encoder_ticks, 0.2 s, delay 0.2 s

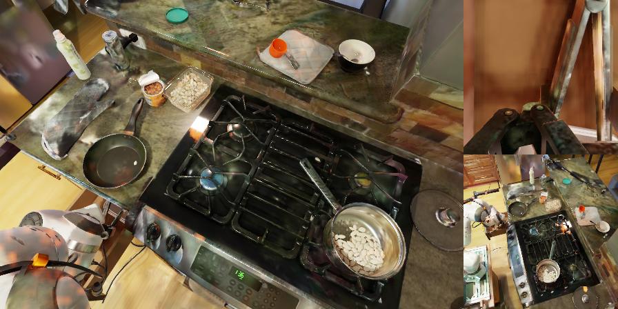R joints 62 40 -1 -121 -39 166 84, 273 513 48, 20 4 -98, -23 97 0, 48. Camera 319 41 987, 42 21 -88, 49 -87 3
2750,2499,2034,677,1604,3931,3007,48

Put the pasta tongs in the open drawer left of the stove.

2790,2513,1993,690,1585,3944,3051,8
